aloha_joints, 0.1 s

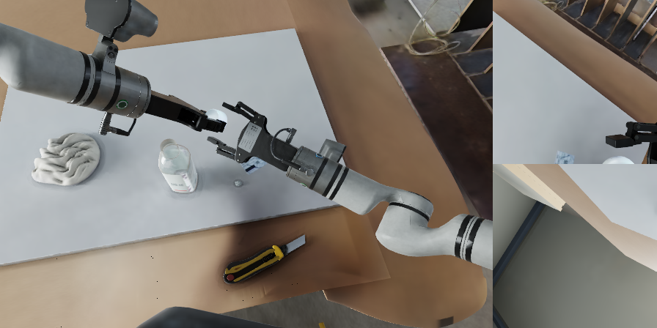R joints 57 85 -163 -78 -119 37 337, 414 107 270, 37 93 0, -77 30 -57, 58. L joints -43 -54 102 101 80 66 -197, 406 128 290, 37 -53 -76, -53 -80 29, 37. Camera 128 17 708, 44 8 -89, 17 -99 0
[-0.753, -0.945, 1.778, 1.760, 1.395, 1.158, -3.433, 0.59, 1.001, 1.484, -2.841, -1.359, -2.077, 0.640, 5.887, 0.93]

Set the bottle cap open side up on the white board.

[-0.753, -0.945, 1.778, 1.760, 1.395, 1.158, -3.433, 0.51, 0.981, 1.491, -2.766, -1.415, -2.085, 0.546, 5.850, 0.82]
